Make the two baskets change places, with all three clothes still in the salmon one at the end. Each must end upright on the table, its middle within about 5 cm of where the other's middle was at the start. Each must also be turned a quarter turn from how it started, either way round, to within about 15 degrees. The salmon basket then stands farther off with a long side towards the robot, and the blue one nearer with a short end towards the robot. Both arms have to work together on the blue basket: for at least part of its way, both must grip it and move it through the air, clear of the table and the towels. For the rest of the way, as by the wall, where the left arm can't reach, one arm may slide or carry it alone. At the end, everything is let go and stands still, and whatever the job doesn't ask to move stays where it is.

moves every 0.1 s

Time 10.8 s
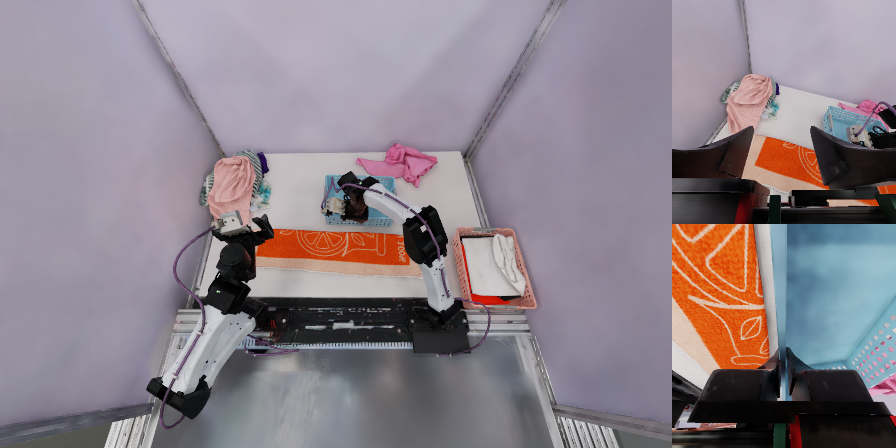C561 R517729380483598511505490599004 L430671355482505598597485518089

R510509500501503495496
R510510499501503495496
R509508499501503495496
R506505500501502497496
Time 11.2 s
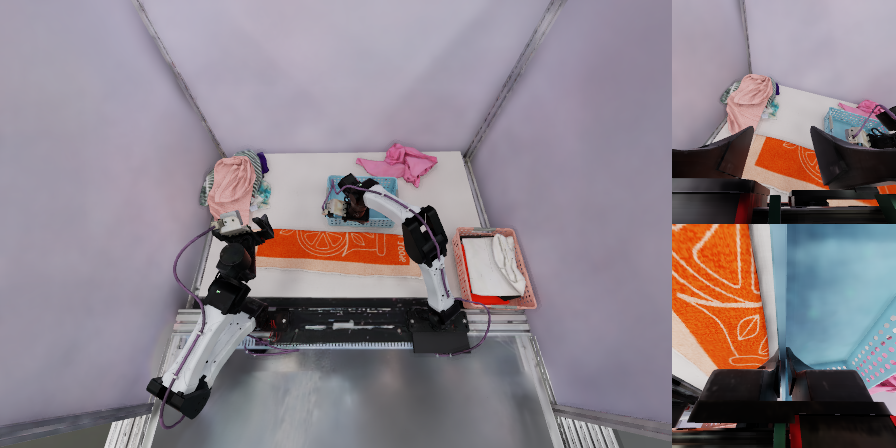C561 R519731380487598512507489599004 L430671355482505598597485518089

R503502500
hold
hold
R501499498
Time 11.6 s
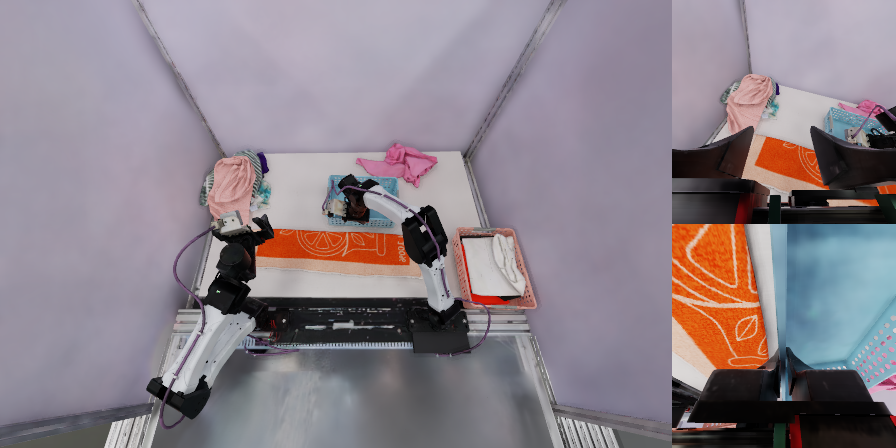C561 R519732381487598513508488599004 L430671355482505598597485518089

R501499498
R501499498
R501499498
R501499498
R501499498
R501499498
hold
R501499498499500500532
R500499499499500500532
R500499499499499500527
hold
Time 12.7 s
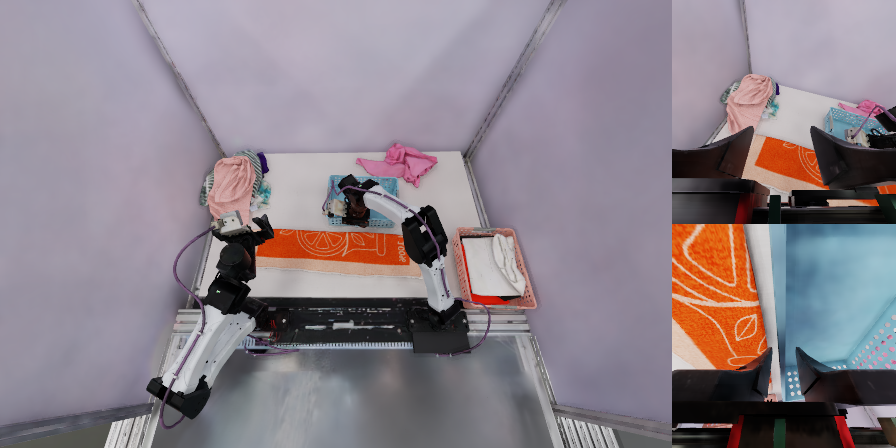C561 R520732381488598513508488599035 L430671355482505598597485518089

hold
R499499500
R498498501
R500486499500500501493
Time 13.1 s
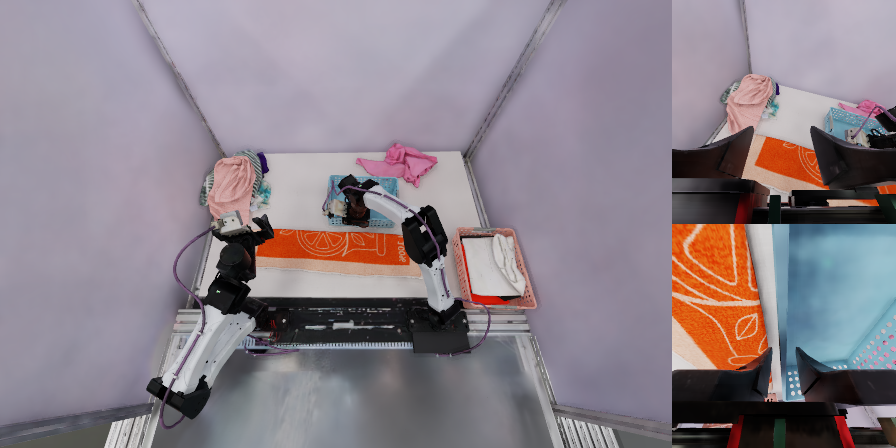C561 R520732380489599512508488599034 L430671355482505598597485518089

R501473498501500501493
R504452496501500501494
R504432496502500502500
R521426487503509502500
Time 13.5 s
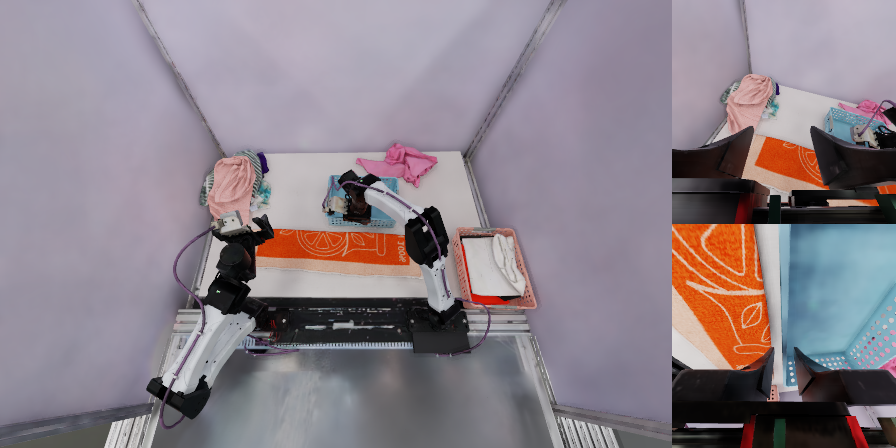C561 R521722379489599512508489599028 L430671355482505598597485518089

R538430475502517501500
R558455462498528499500
R572478458496537497500
R578498457494542495500
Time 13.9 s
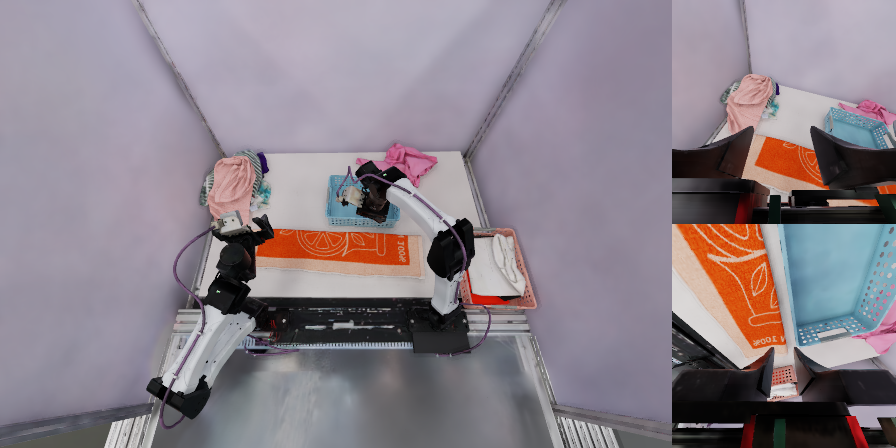C561 R536706369491598515531489594028 L430671355482505598597485518089

R576506459494544495500
R571504461496544496500
R570501462498544496500
R569499463499544496500
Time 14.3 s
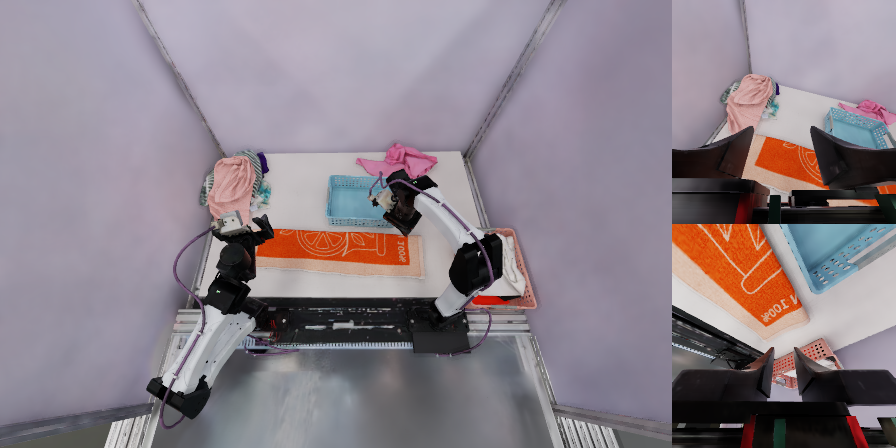C561 R559707356501599511567491574028 L430671355482505598597485518089

R570500462499544496500
R570501461498544496500
R570502459497543496500
R568503459496541496500
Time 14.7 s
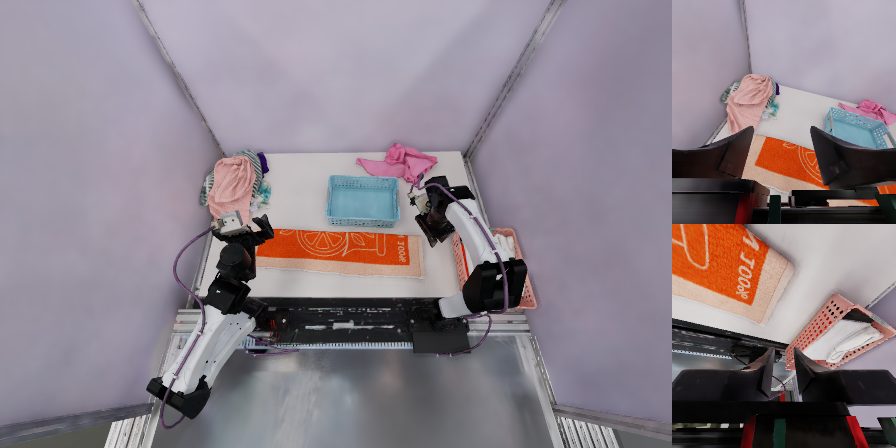C561 R581706345507599509592490537028 L430671355482505598597485518089

R566504459495540496500
R558512463495534496500
R551518467495529496500
R534524477496518497500
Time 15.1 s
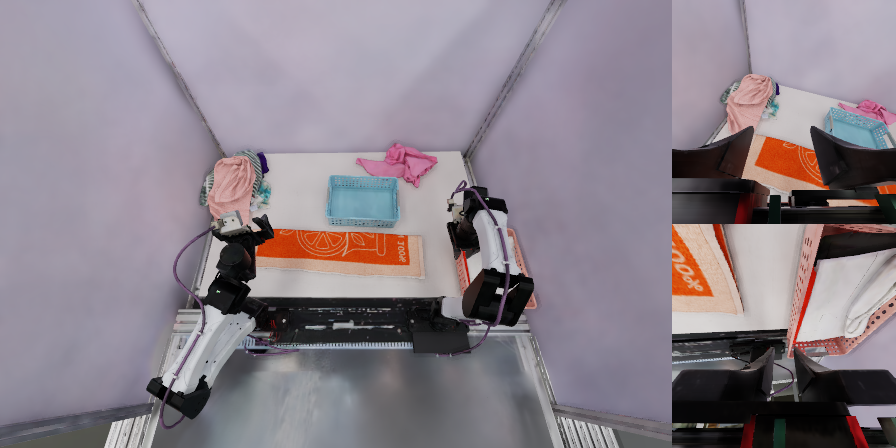C561 R598708333511599500599489501028 L430671355482505598597485518089

R523526488498511497500
R513519499500504498500
R508512503501502498500
R506506505
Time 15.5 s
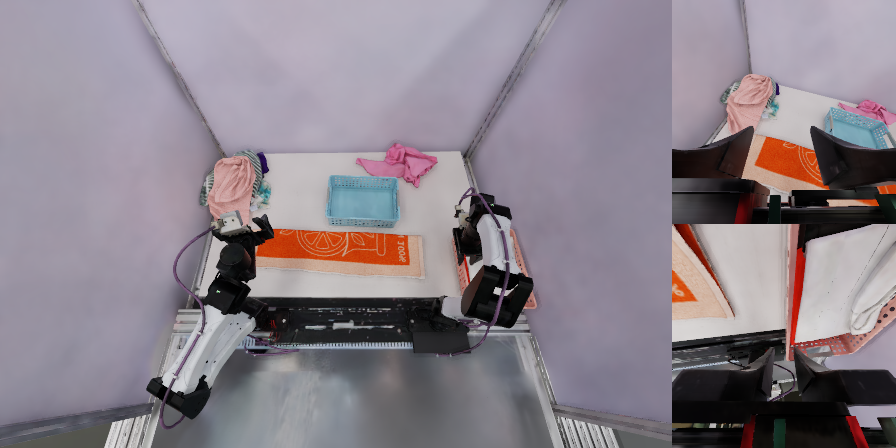C561 R602713331512599498599488495028 L430671355482505598597485518089

R505505503
R504505501
R504505500
R504505499
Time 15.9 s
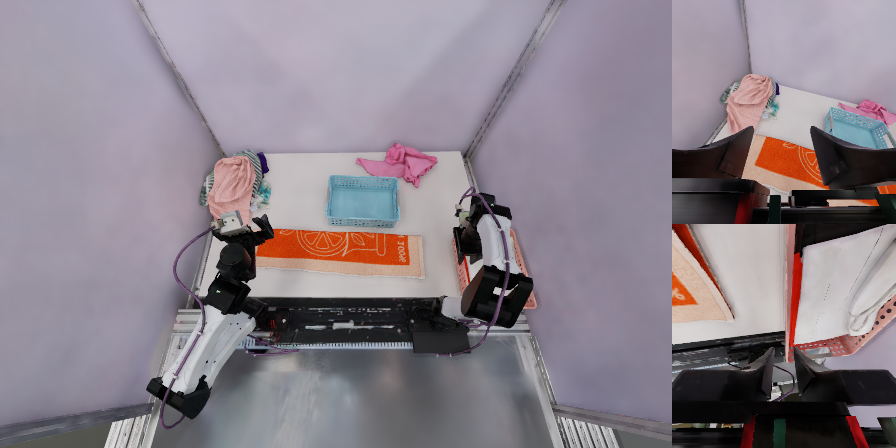C561 R602713331513599499599487494028 L430671355482505598597485518089

R503504499
R501503499
hold
hold
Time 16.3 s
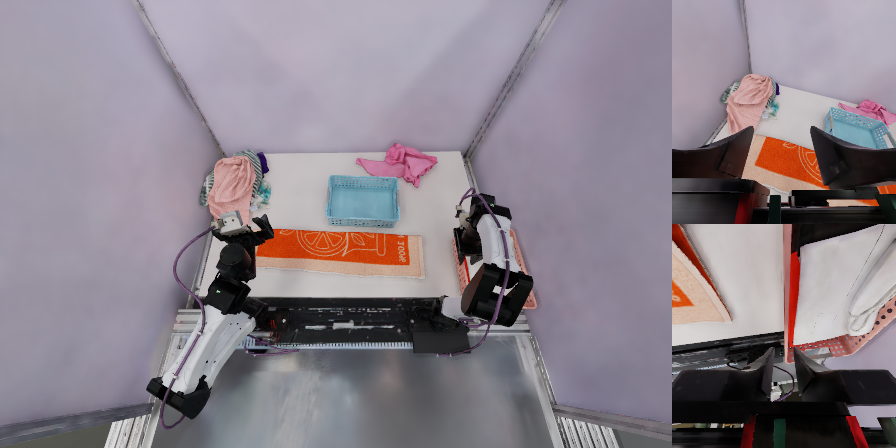C561 R603714331513599498599487494028 L430671355482505598597485518089

hold
hold
R504515503
R509530507
R511542506
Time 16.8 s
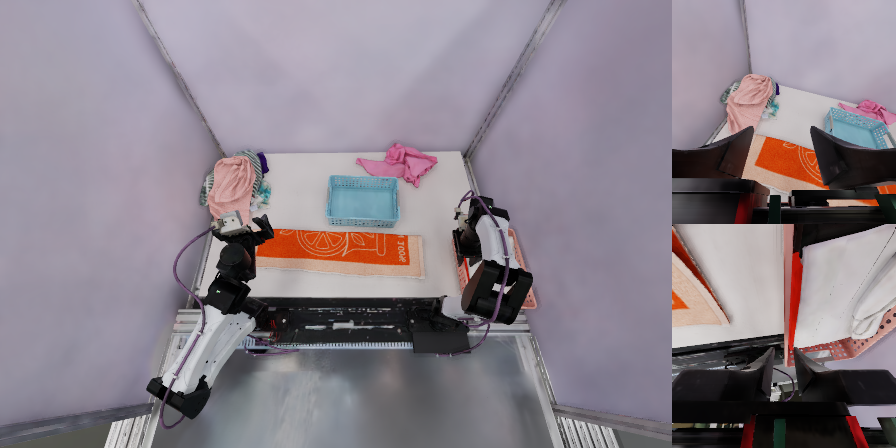C561 R603719331513599496599487494028 L430671355482505598597485518089

R512545507
R510534509504500498500
R508523511505500498500
R506509512505500498500
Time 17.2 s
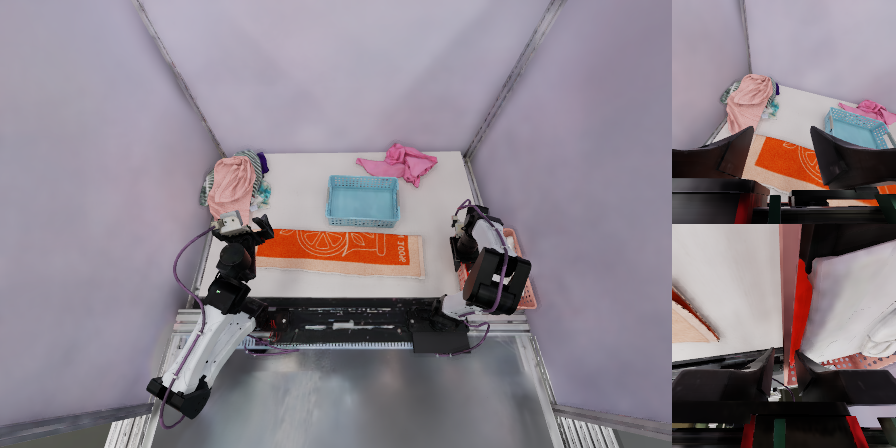C561 R605730331512599495599487494028 L430671355482505598597485518089

R505501509505500498500
R504498506503500499471
R503498504502500499471
R502498503502500499483
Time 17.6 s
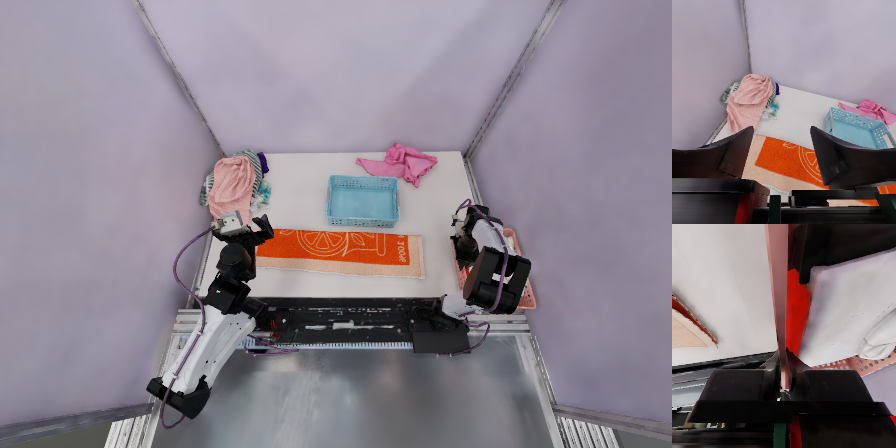C561 R606731332514599497599486494004 L430671355482505598597485518089

R500498503
R500498503
R500498503
R499490504
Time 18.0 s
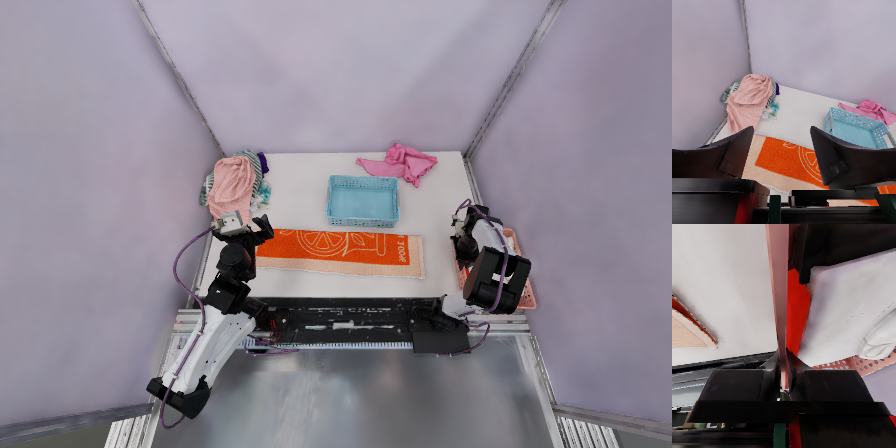C561 R606731332514599497599486495005 L430671355482505598597485518089

R498481505502501498496
R496468507502501498496
R495456511502501497496
R496453511503501496496
R500455509503500494496
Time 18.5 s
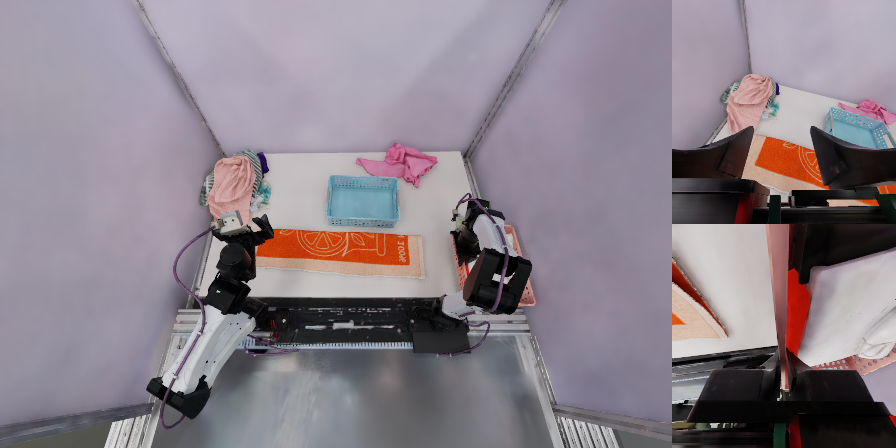C561 R604724334511599498599489494005 L430671355482505598597485518089

R503466504502501493496
R504475499500501494496
R505481499500501494496
R506482501501500494496
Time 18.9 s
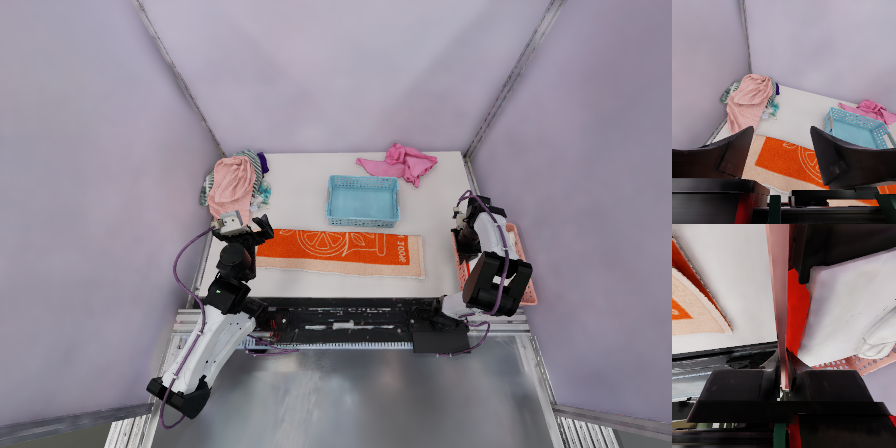C561 R603721334511599497599489493005 L430671355482505598597485518089

R507482503502500493496
R507482504502500493496
R508484504502500493496
R508488503502500494496
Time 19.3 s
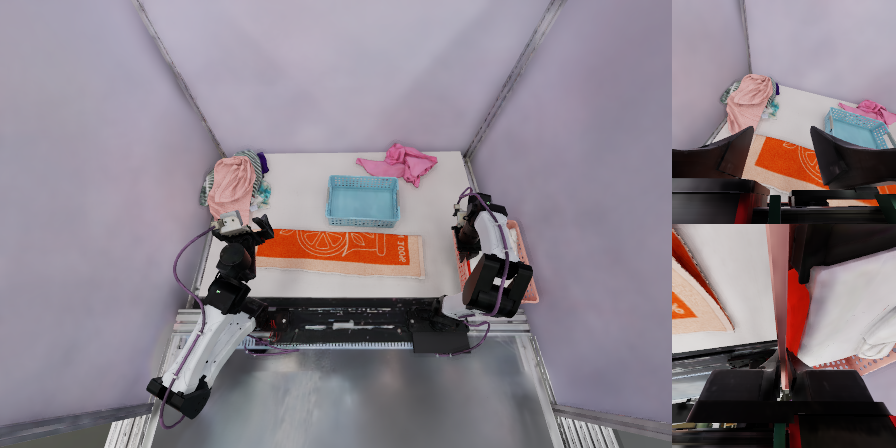C561 R603718335513599499599487493005 L430671355482505598597485518089

R508494500500500495496
R505499498499500497496
R503501498
hold
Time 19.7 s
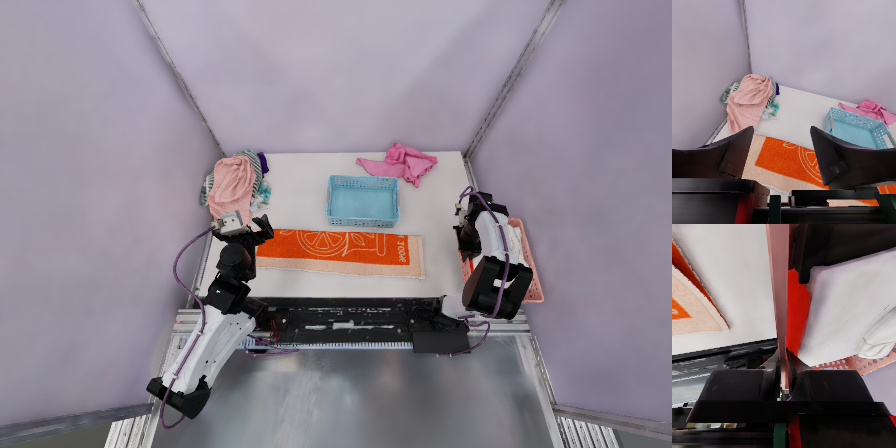C561 R604717335516599498598484493005 L430671355482505598597485518089

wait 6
R495501503500496500496
R490500504499491500496
R484499508499484501496
R479498510499478501496
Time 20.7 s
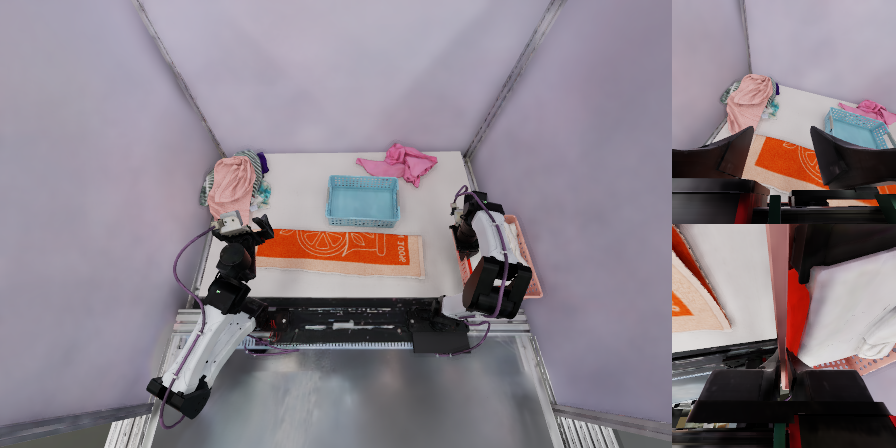C561 R602716336517599499599483501005 L430671355482505598597485518089

R478497513499473501496
R478496516499470501496
R481495519500468502496
R484494523500467502496
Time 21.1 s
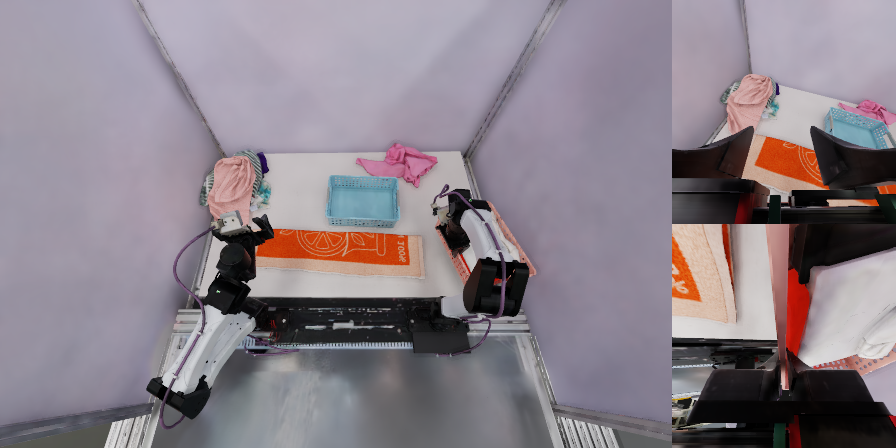C561 R596716340517599503594483529005 L430671355482505598597485518089

R488494526501466502496
R490496528500466503496
R493498531499465503496
R494500535500464504496
